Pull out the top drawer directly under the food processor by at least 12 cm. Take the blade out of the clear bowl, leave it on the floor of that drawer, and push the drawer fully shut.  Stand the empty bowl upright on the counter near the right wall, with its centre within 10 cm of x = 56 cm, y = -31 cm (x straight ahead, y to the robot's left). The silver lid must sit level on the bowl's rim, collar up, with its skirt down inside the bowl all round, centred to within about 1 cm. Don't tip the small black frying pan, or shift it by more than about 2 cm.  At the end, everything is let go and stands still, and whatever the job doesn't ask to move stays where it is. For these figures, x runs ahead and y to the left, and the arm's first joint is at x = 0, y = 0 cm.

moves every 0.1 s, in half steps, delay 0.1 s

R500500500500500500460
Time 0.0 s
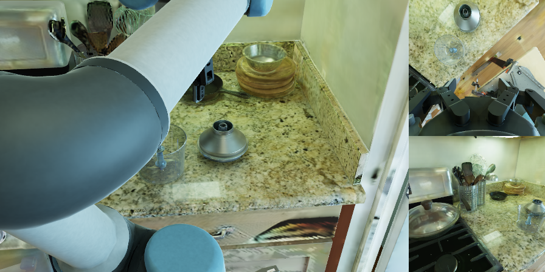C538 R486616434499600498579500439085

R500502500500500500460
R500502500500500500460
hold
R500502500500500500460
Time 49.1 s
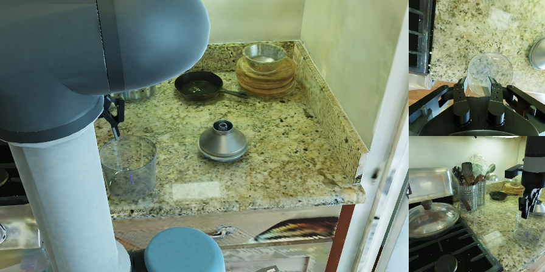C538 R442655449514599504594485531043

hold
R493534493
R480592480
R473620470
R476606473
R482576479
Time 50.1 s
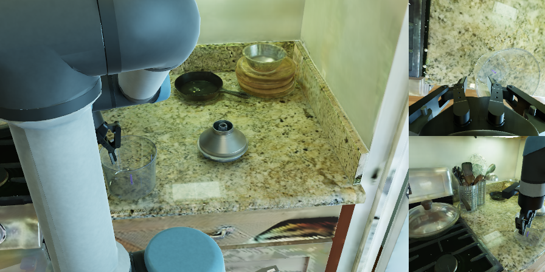C538 R439671446514599504594485531043

R500494500
R501492501
R503492503
R501492504
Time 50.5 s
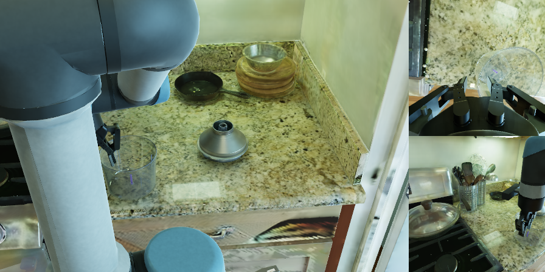C538 R438671445514599504594485531043

R501492504
R501494504
R500496503
hold
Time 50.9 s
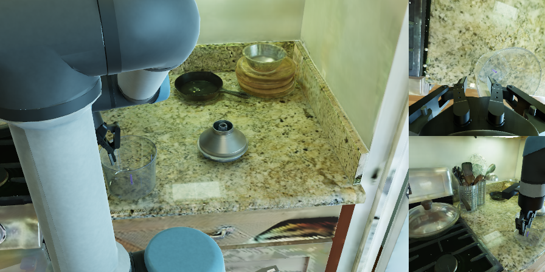C538 R439670446514599504594485531043

hold
hold
hold
R500502500500500500460
R500504500500500500460
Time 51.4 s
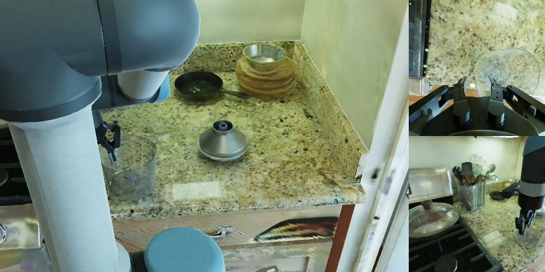C538 R439670446514599504594485531043

R500504500500500500460
hold
R501504499500500500465
R501504499500500500479
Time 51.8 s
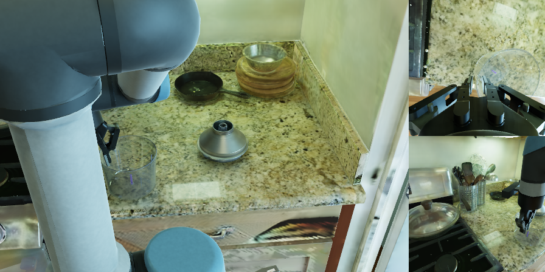C538 R438670446514599505594485531014

R500502497500500500494
R501502496500500500494
R501502496499500499494
R501502496
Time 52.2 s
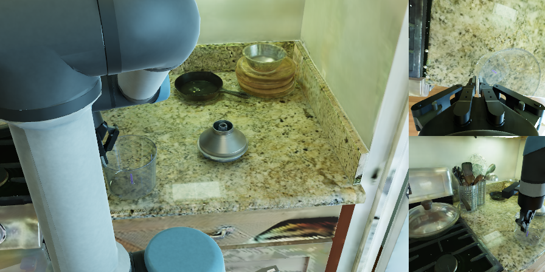C538 R439670446514599505594485531006

R501502496
R501502496
R500502497
R500502497
R500502497
R511492511500502500494
R547466549499510501494
R604424600499522501494
R672376645500534500494
R654386625500530500494
R707354635500536500494
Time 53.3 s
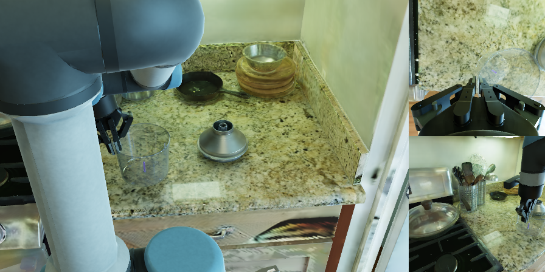C538 R449664456514599503596485523006

R660388594500528500494
R705360594500532500494
R659392565500524500494
R692370559500530500494
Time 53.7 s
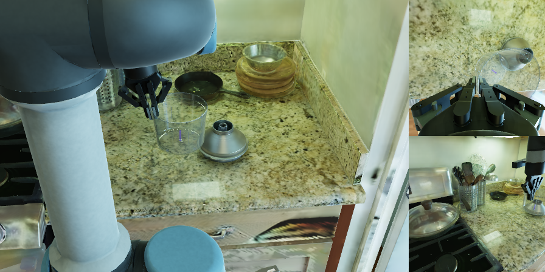C538 R470649469515599501598485510006

R698366545501530499494
R678378531503526500494
R632406518503520500494
R582438508503512500494
